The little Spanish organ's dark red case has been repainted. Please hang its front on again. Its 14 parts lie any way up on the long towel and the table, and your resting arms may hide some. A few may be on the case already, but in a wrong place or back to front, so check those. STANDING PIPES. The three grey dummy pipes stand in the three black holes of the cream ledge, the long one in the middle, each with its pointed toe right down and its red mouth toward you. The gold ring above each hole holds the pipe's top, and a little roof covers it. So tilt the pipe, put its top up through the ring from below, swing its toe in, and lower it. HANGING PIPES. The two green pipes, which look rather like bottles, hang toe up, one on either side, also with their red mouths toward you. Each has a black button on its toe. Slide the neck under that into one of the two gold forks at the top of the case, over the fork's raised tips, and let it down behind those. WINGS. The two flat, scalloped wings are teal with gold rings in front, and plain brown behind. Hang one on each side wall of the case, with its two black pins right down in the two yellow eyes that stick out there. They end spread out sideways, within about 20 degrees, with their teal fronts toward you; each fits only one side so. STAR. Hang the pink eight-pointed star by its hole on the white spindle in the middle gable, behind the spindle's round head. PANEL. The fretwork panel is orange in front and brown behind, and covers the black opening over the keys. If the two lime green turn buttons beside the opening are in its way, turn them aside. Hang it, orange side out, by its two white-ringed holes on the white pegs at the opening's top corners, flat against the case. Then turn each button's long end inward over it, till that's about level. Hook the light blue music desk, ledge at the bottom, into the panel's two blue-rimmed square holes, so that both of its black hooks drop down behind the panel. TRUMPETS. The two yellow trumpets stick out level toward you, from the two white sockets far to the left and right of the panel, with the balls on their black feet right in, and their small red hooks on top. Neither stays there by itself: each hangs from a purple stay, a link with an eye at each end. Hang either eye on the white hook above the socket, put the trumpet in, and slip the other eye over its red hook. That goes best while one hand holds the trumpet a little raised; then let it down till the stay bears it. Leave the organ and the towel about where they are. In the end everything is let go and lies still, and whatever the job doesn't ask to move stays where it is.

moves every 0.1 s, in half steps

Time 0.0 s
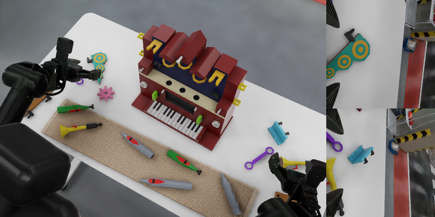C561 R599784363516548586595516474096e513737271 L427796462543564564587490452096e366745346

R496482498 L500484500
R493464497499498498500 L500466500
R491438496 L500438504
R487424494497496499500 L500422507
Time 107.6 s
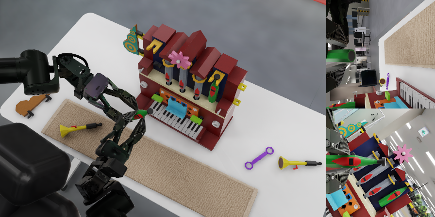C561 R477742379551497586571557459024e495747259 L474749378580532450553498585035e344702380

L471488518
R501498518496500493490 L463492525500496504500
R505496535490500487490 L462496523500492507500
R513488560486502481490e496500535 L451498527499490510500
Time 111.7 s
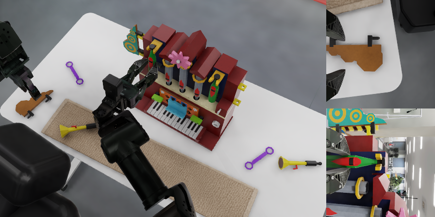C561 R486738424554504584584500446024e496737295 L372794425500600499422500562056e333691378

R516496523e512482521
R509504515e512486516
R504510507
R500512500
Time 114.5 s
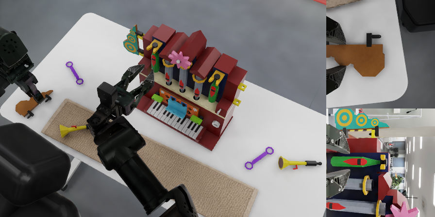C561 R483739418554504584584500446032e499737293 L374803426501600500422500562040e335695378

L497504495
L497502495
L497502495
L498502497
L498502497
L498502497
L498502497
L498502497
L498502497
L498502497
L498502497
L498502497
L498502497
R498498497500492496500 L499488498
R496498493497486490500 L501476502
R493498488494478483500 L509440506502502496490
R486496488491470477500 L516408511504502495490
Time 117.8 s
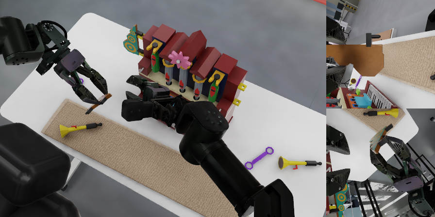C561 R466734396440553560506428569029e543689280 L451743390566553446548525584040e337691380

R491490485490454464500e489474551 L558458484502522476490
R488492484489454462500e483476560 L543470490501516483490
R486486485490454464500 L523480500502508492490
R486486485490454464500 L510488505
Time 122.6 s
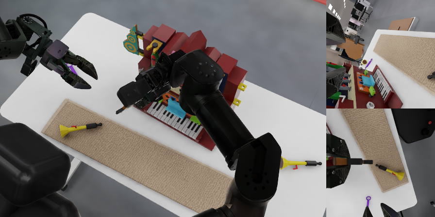C561 R474737385458589516448462576010e537678297 L442740403580547463518540590050e328687374

R623480472488540491490e536492432 L449546528475450517500
R622482470488538491490e529498436 L449546528476450519500
R618480470489538493490 L448546527476450519500
R621480471488538491490 L448544527475450517500
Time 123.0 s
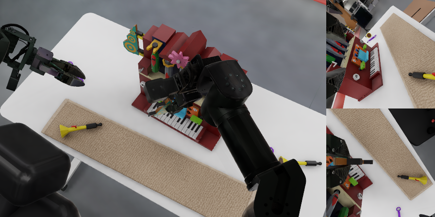C561 R499734379469593517469473591010e543676285 L432748411584553486479554581050e320683368

R621478471488538491490 L447548528475450517500
R621478471488538491490 L448548527475450517500
R624482474488542491490 L450548526475448517500
R627484479487542489490e506496480 L450546526475448517500
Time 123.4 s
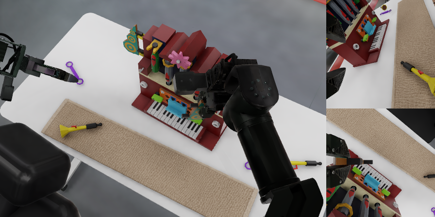C561 R524730373480597515494483598010e545672278 L422756419578562508445562556050e316680364

R626488491484546489490e498496504 L456542520479458515500
R621492506485552490490 L461536517482464513500
R607500526484552489490 L472528512487474510500
R599508540481552488490 L480522505490482506500
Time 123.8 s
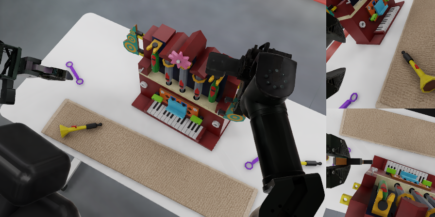C561 R548729375492599509530494595010e543671284 L415762423569569519429562534050e314679362

R575512546484544489490 L491512501495490503500
R560512545487540489490 L497508495
R543510532489530493490 L500506493
R529508525492520495490 L499506494
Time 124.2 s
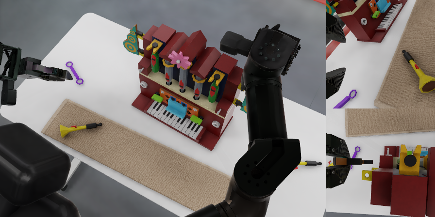C561 R559731383499600501552499585010e535669300 L415763423568570520428561531050e314678361

R517504513496510498490 L498504497
R507502503e492490510 L498504497
Re498490501 L498504497
R505498497 L498504497
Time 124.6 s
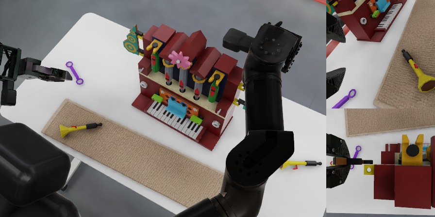C561 R561731384500600500554500584010e533668303 L415763423568570520427561531050e314678361

L499502498
hold
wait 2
R498506508
R499510517
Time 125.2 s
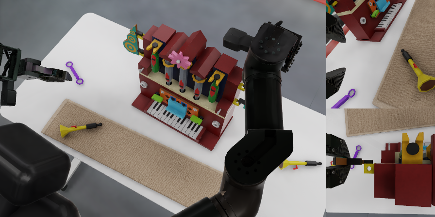C561 R561732385500600500554500584010e532669304 L415763423568570520427561531050e314678361

R497514523501500502490
R497516523
R498510513
R497502507
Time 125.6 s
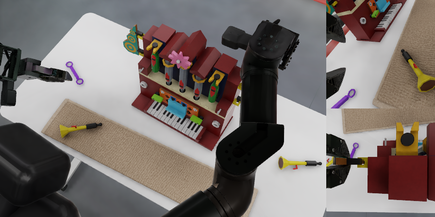C561 R561734388500600500554500584010e529670308 L415763423568570520427561531050e314678361

hold
hold
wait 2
R498502501
R498506501
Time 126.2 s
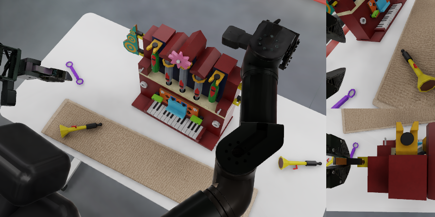C561 R561734388499600500555500584010e529670309 L415763423568570520427561531050e314678361

R498512501
R500518500
R500522500
R500526500
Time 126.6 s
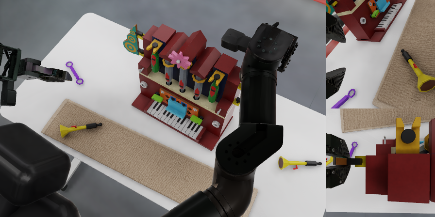C561 R561738388499600500554500584010e529671309 L415763423568570520427561531050e314678361

R499516498
R499506498
hold
hold
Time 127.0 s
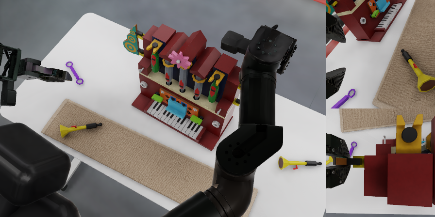C561 R560739388499600500554500584010e529672309 L415763423568570520427561531050e314678361

hold
R500500500500500500514
R500500500500500500512
R500500500500500500510
hold
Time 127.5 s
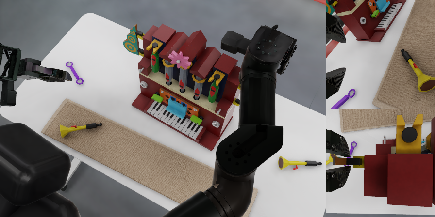C561 R560739388499600500554500584020e529672308 L415763423568570520427561531050e314678361

hold
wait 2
R515494491
R531488481
R559488462506510499500
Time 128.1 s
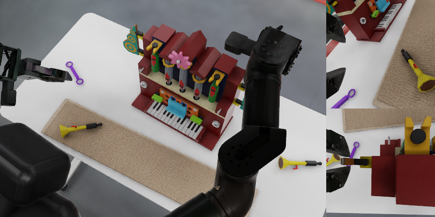C561 R564738386499600501555499584020e531672306 L415763423568570520427561531050e314678361

R577492449511516498500
R558516457520532495505
R528538476530544491505
R502552480531542493508
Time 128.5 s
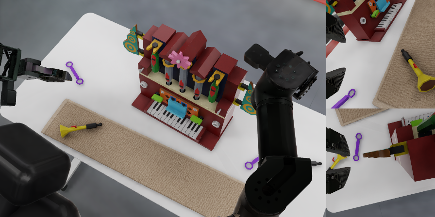C561 R575741380507598518574482565024e540675291 L415763423568570520427561531050e314678361

R505552478529544494505
R506552480531546493507
R503554482531544493505
R503556477529544494507
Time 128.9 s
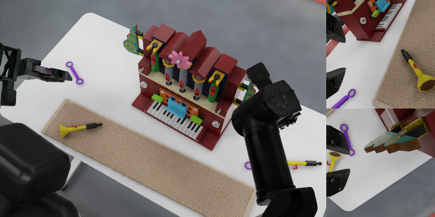C561 R578749377521592534587467535030e544684280 L415763423568570520427561531050e314678361

R504556479530546496505
R502558480532546495506
R501562478532546495505
R496566479531546497507
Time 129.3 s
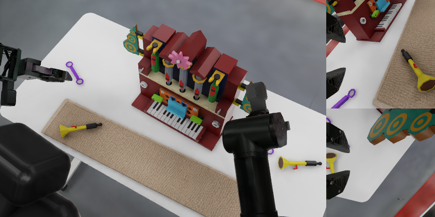C561 R582759374545578544589455490037e537709273 L415763423568570520427561531050e314678361

R498568478532546499505
R498568478532546499506
R500566477531548497505
R498566478531548497507
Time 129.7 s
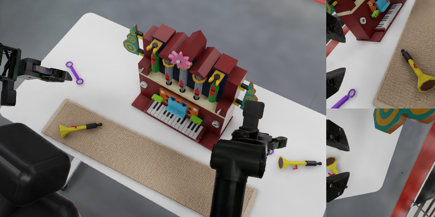C561 R584769370564564543576457451044e518733272 L415763423568570520427561531050e314678361

R498566478533548496505e398574490
R502566476533548496506e405556490
R505570474531546497505
R502568476530546496506
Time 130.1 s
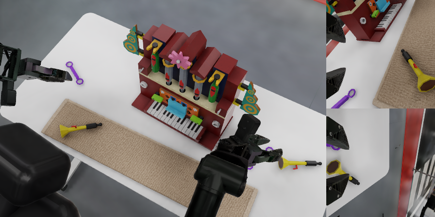C561 R587778366580550533551470419050e499744272 L415763423568570520427561531050e314678361

R502568476530548496505
R501568478530546496507
R501566478530546496505e471500537
R501558483526540496505e493492539
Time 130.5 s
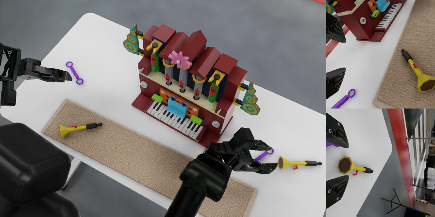C561 R589789361591540513519490402056e488746278 L415763423568570520427561531050e314678361

R504544491520532495500
R501532497515524498500
R498524497509518499500
R501510497504510500500e517490513
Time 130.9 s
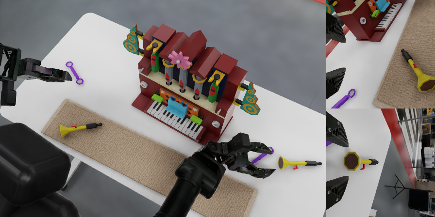C561 R589795359593538502502500400058e488744286 L415763423568570520427561531050e314678361

R499506503e514496501
R502498503
hold
hold
R514508503502498499500
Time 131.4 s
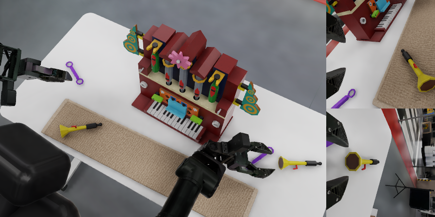C561 R590795360593537502502500400058e490743287 L415763423568570520427561531050e314678361

R530516503
R541518498
R544514499e543474525
R532510499e538478517
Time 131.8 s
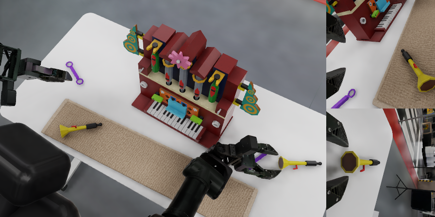C561 R597799360593538502502502400058e495740291 L415763423568570520427561531050e314678361

R522500501
R505500504499500498473
R501500502502500499473
R498502501500500500478
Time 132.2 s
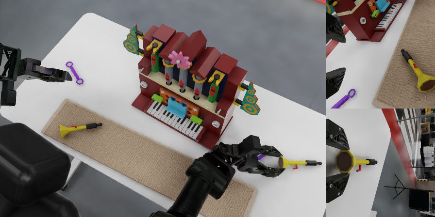C561 R598799360593537502502501400044e498738292 L415763423568570520427561531050e314678361

R498502501500500500488
R498502501500500500488
R498502501500500500488
hold
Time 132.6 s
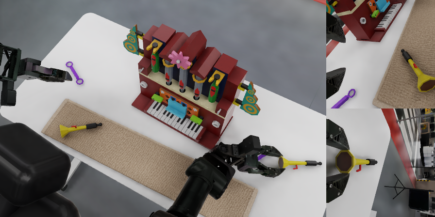C561 R598799360593536502502501400044e498738292 L415763423568570520427561531050e314678361

hold
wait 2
R498488501
R498476501
R503456501
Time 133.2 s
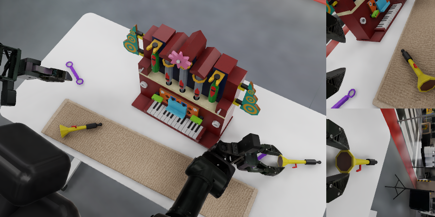C561 R598797360593537502502501400044e498739290 L415763423568570520427561531050e314678361

R506446499
R504440500e527504460
R503442498e533500461
R505458501
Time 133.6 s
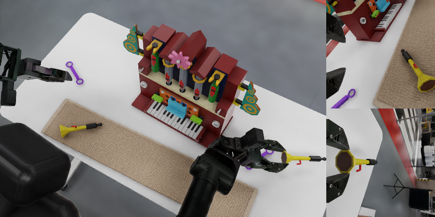C561 R598787360593537502502501400044e501740284 L415763423568570520427561531050e314678361

R504482502
hold
R502496499
R502496499
R502496499
R502498499
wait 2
R486488499496496493490
R471478499492494486490
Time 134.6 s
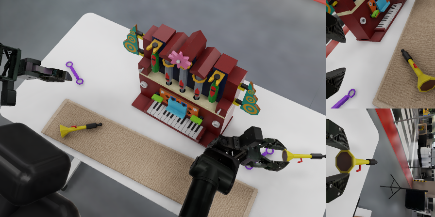C561 R597783360594533503503499400044e501741281 L415763423568570520427561531050e314678361

R451468500485488479490
R437462501482484474490
R417448502476480465490
R400440500473476460490e501512432
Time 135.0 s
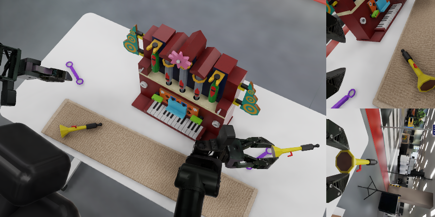C561 R586775360598516508510486402044e500744273 L415763423568570520427561531050e314678361

R392438503471474459490e501510432
R392440500470474458490
R392444500471474457490 L514496492500498493500
R392448500470474458490 L525490483500496484500
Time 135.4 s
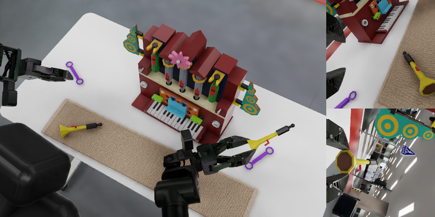C561 R562760360595485527519457412044e501745260 L416762422571567521430564531050e314678361

R393454502470474458490e480506444 L538488465499494475500
R393456502471474457490e476506445 L543486460498492471500
R394472492472478461490 L558484441498488462496
R395468496471476459490 L570480434500486453500
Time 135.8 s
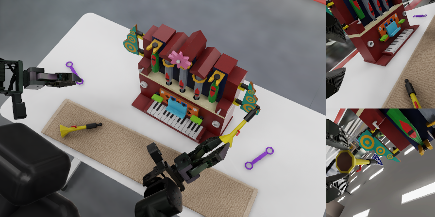C561 R543751360582467546517437424044e500745251 L425757417582550527443577528050e312678359

R393470502470474458490 L577484423498486450494
R393474502471474457490e512488462 L578484424498488450495
R392480500471474457490e511488465 L577482423498488450494
R394488494471478459490 L576482425498486450500
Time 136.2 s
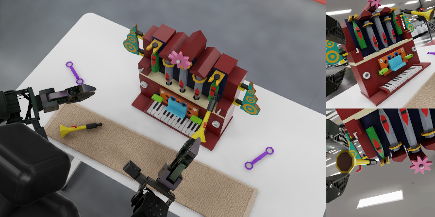C561 R519744361557455569503417445044e504741243 L443750404591512539477594525043e318691362

R393490497470476458490 L578482424498486450495
R392490500471474457490 L579480426498488450500
R394494499471474457490 L577480430498488450494
R392496500471474457490 L576480433499486449500e593646460
